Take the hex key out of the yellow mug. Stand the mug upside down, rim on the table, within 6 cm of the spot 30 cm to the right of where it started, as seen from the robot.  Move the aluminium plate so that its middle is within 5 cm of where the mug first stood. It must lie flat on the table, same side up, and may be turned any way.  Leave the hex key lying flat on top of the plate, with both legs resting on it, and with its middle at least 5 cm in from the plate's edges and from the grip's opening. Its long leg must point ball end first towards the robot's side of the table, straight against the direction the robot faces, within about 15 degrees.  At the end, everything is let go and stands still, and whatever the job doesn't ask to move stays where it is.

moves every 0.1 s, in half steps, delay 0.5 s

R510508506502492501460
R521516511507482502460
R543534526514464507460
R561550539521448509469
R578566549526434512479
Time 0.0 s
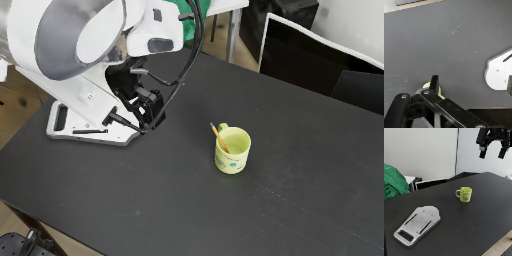C555 R470619343495600505421493561087e424539230

R586576557529424516489
R590582565532420515500
R593584570534418512500
R598584575537418508500
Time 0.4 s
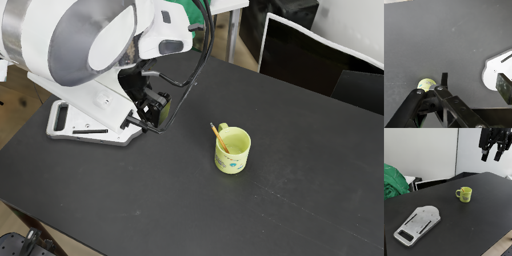C555 R475622344493599509414489550055e427538233

R603584578540420505500
R603588578542424502500
R585568564531444499500
R587574563532446494500
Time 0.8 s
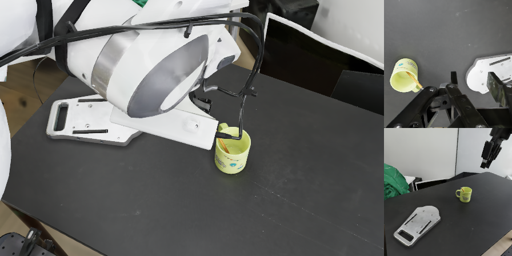C555 R487634350480596520403478510043e439534242

R566552552523458494500
R571564555530452495500
R556550544522462497500
R572570550530454497500
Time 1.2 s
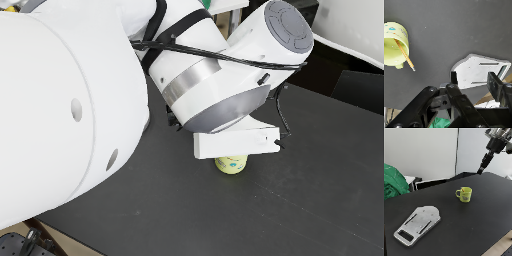C555 R499647358467590529408475470043e450533258

R579582553534450496500
R587592555538446497500
R581584546532456496500
R566570542524464498500
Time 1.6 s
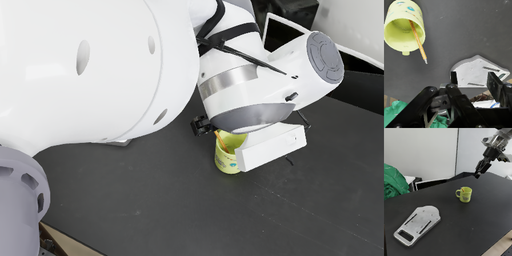C555 R507656363462586533416483448043e456536276

R543540535516476498500
R526514531512486499500
R516496525508492500500
R512488522508496500500
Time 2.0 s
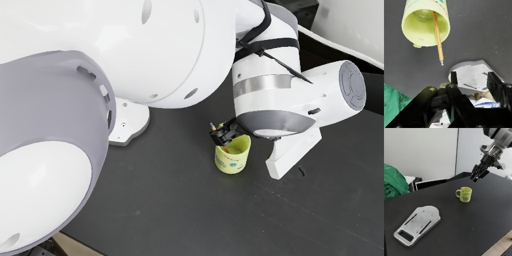C555 R516667368455581537430494428043e462542292

R510486516509498502500
R510490514507498502500
R509492510
R506498507
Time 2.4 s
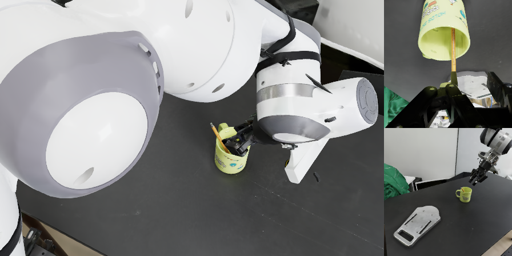C555 R520674371452580536437498422043e467548301

R503502503
R499504502
hold
hold
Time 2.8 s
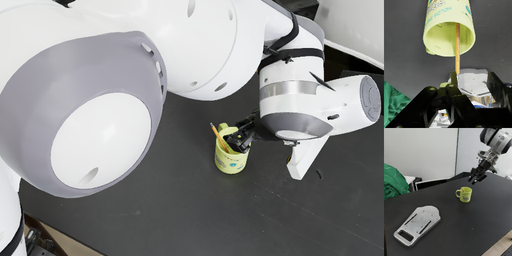C555 R521672372451579538438499422043e467549301

hold
hold
hold
R494508508
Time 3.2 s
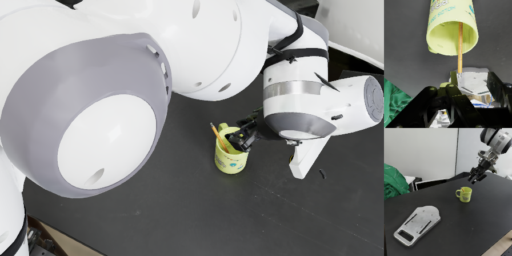C555 R521673373451578538438500421043e468549302

R486518518500502498500
R478532528
R473544533500504498500
R473552531
R472558529497504497500
R473558525497502495500
R475558523499502494500
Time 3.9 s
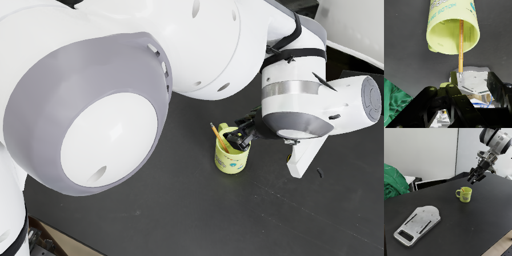C555 R519673375450578539438500421043e468550303

R480550519499500494500
R483542514499500494500
R492528508499500494500
R499516504498502492500
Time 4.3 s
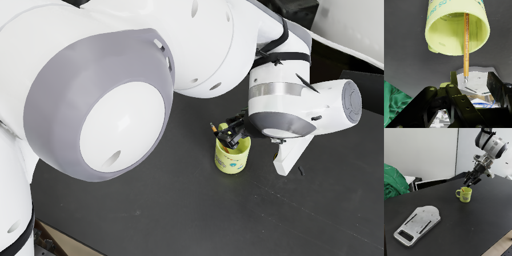C555 R515680380450577540437499422043e468553306

R503508503498502492500
R502506501499500494500
R502504501499500494500
R502504501
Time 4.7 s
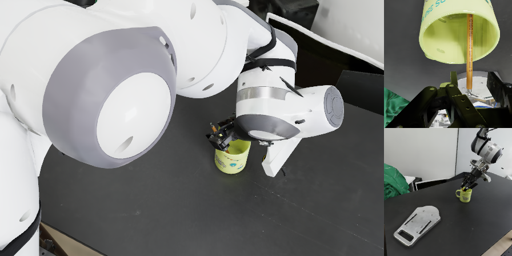C555 R511687382450577540437499422043e469555309

R500504500
hold
R499502496
R499500494
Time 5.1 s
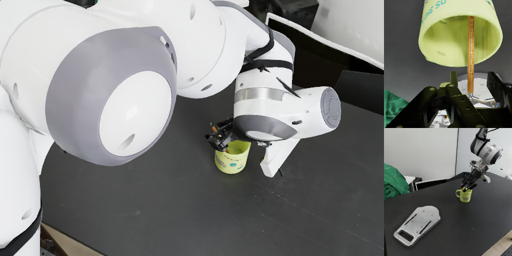C555 R511687382450577540437499422043e468555310

R500500492
R500500492
R499500494
R497498497
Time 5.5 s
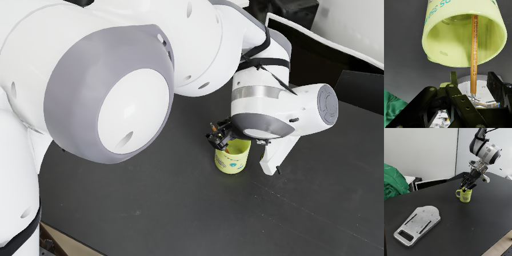C555 R511688383452578539437501422043e468555310

hold
R498498500
hold
hold
